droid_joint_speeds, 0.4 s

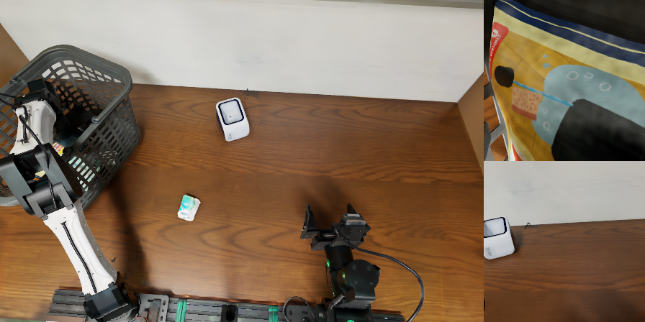R joints 0 1 1 -4 -6 5, 241 -229 185, 99 11 -8, 10 -99 -8, 98. L joints 29 141 125 -62 -9 57, 446 536 68, 11 25 -96, -41 -87 -28, 96. Camera 1 -30 847, 48 2 -88, 7 -100 1

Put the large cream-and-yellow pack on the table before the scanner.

[0.00, 0.00, 0.00, 0.00, 0.00, 0.00, 0.00, 0.00, -0.02, -0.04, 0.03, 0.00, 0.01, 0.25]
